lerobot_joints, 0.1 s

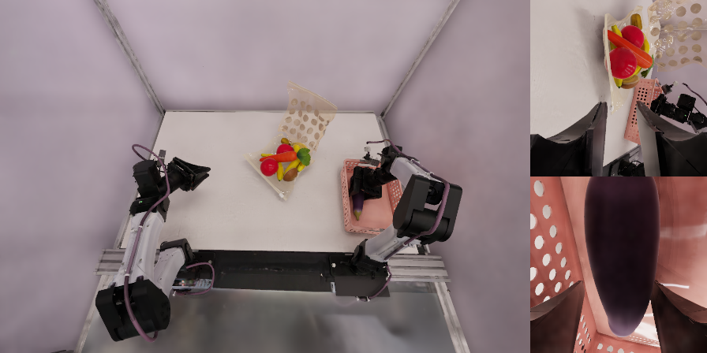R joints -17 95 57 -45 -17 -8, 266 -341 29, 20 24 -95, -12 -96 -27, 59. L joints 13 48 31 -10 38 -59, 277 245 182, 82 -41 -39, 23 -39 89, 27. Camera -122 16 838, 50 2 -87, 2 -100 -1
{"right_j1.pos": -17.0, "right_j2.pos": 94.8, "right_j3.pos": 56.9, "right_j4.pos": -45.3, "right_j5.pos": -17.2, "right_j6.pos": -7.6, "right_grip.pos": 69, "left_j1.pos": 12.9, "left_j2.pos": 48.2, "left_j3.pos": 30.7, "left_j4.pos": -9.7, "left_j5.pos": 38.0, "left_j6.pos": -58.6, "left_grip.pos": 31}

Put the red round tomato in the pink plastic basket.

{"right_j1.pos": -17.0, "right_j2.pos": 93.6, "right_j3.pos": 58.5, "right_j4.pos": -47.8, "right_j5.pos": -17.2, "right_j6.pos": -7.6, "right_grip.pos": 70, "left_j1.pos": 12.9, "left_j2.pos": 48.2, "left_j3.pos": 30.7, "left_j4.pos": -9.7, "left_j5.pos": 38.0, "left_j6.pos": -58.6, "left_grip.pos": 30}
